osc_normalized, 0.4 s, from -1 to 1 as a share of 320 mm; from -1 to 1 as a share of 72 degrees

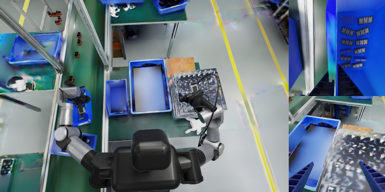R 442 -320 315, 78 22 -58, 26 -96 -1, 103. L 453 444 150, 0 -2 -100, -16 99 -2, 8. Camera 75 -1 1278, 34 -2 -94, -7 -100 0

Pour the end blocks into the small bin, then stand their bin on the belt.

[0.000, 0.000, 0.000, 0.000, 0.000, 0.000, -1.00, 0.000, -0.003, 0.015, -0.004, -0.004, -0.023, 1.00]
